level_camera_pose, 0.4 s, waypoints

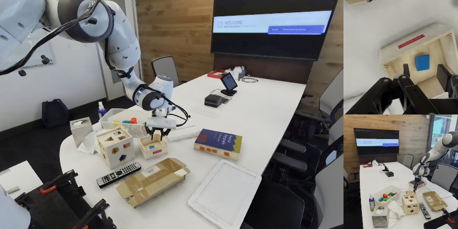R -90 535 783, -16 98 11, -99 -16 -4, 44. Camera 643, -1 45 89, 100 2 0
R477634446484598511401484496044

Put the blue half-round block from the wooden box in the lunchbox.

R471633454485598514402486486044
